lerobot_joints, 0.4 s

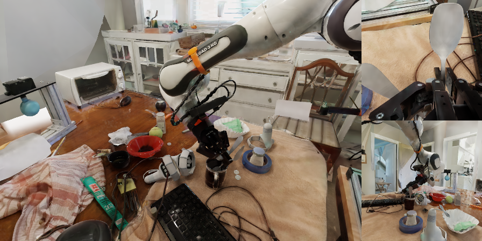R joints -2 46 5 -82 14 72 18, 470 98 127, -82 23 -52, 28 96 -1, 8. Camera 362 531 528, 46 -72 -51, -85 -53 -1
{"j1.pos": -1.5, "j2.pos": 45.9, "j3.pos": 4.8, "j4.pos": -81.6, "j5.pos": 13.5, "j6.pos": 72.4, "j7.pos": 17.8, "grip.pos": 10}

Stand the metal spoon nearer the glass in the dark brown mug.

{"j1.pos": -1.2, "j2.pos": 46.9, "j3.pos": 4.5, "j4.pos": -80.2, "j5.pos": 13.0, "j6.pos": 71.6, "j7.pos": 17.5, "grip.pos": 36}
